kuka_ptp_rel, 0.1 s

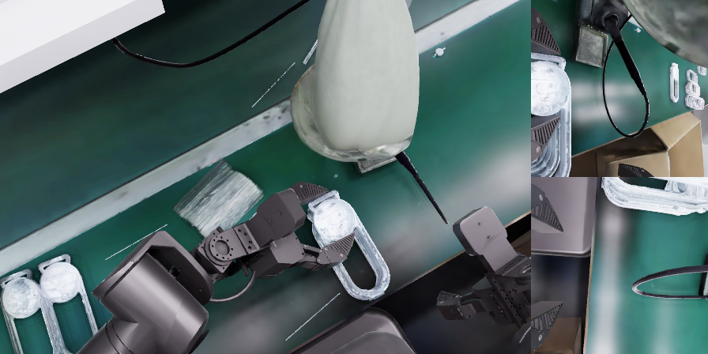R joints 73 -33 -43 -159 -92 68 -44, 103 -320 50, 20 -1 -98, 8 -100 2, 82. L joints -38 26 -65 -121 27 53 -23, 286 -186 98, 2 -79 -62, -100 0 -4, 71. Camera 146 11 1051, 25 -14 -96, -49 -87 0

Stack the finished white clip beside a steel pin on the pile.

R: GRIP(81.6)
L: PTP_REL {A1 0.07, A2 -0.23, A3 -0.27, A4 0.58, A5 -0.34, A6 -0.46, A7 -0.01}
L: GRIP(57.6)
